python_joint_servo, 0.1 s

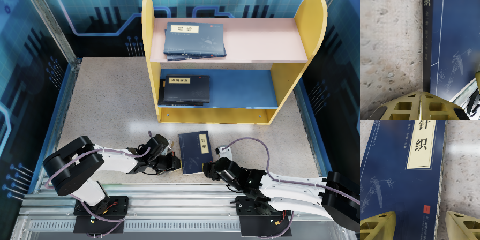R joints 61 54 7 1 18 48, 157 -120 22, 58 43 -69, 24 -90 -36, 46. L joints -51 89 26 13 22 -65, 153 11 11, 7 -69 -72, 5 -72 69, 0. Camera -167 -3 945, 50 1 -86, 0 -100 -1
right.servo_j([1.073, 0.951, 0.126, 0.011, 0.306, 0.832])
right.gripper.move(0.046)
left.servo_j([-0.893, 1.560, 0.449, 0.234, 0.388, -1.127])
left.gripper.move(0.000)

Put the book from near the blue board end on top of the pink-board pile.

right.servo_j([1.107, 1.044, 0.143, 0.091, 0.269, 0.853])
right.gripper.move(0.045)
left.servo_j([-0.901, 1.569, 0.441, 0.227, 0.378, -1.132])
